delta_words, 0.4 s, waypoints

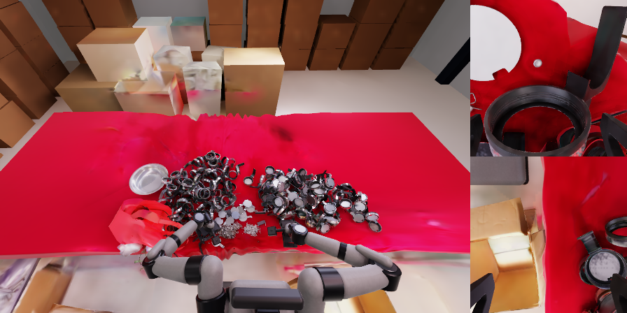R 269 1080 339, 1 100 1, 1 -2 100, 89. L -175 1217 393, -20 96 -17, -82 -27 -51, 89. Camera 1265, 0 77 64, 100 0 0

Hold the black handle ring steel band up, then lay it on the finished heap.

L down 7 near 3 cw 1 close 40
